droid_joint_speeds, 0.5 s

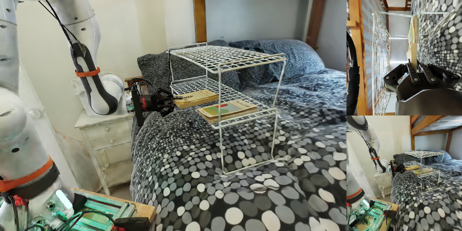R joints -23 18 18 -146 -115 93 72, 463 -280 187, 30 -95 -3, -1 2 -100, 20. Camera -215 -561 475, 82 39 -43, 37 -92 -13

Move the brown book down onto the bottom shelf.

[-0.01, 0.09, -0.03, 0.06, -0.05, -0.01, 0.03, 0.45]
